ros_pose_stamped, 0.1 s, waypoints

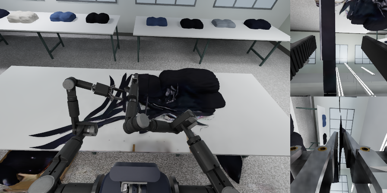R 555 27 711, 100 -3 0, 0 5 100, 8. L 581 130 514, 8 -90 -43, 100 9 -1, 71. Camera -53 -17 1211, 67 -1 -74, 1 -100 3
right_pose: {position: {x: 0.5554, y: 0.0268, z: 0.7108}, orientation: {x: 0.495, y: 0.504, z: 0.478, w: 0.522}}
right_gripper: {position: 0.0085}
left_pose: {position: {x: 0.5810, y: 0.1297, z: 0.5140}, orientation: {x: 0.568, y: 0.624, z: -0.365, w: 0.393}}
left_gripper: {position: 0.0715}

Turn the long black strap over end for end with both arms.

right_pose: {position: {x: 0.5521, y: 0.0271, z: 0.7520}, orientation: {x: 0.503, y: 0.497, z: 0.487, w: 0.513}}
right_gripper: {position: 0.0021}
left_pose: {position: {x: 0.5796, y: 0.1269, z: 0.5134}, orientation: {x: 0.572, y: 0.624, z: -0.364, w: 0.389}}
left_gripper: {position: 0.0747}
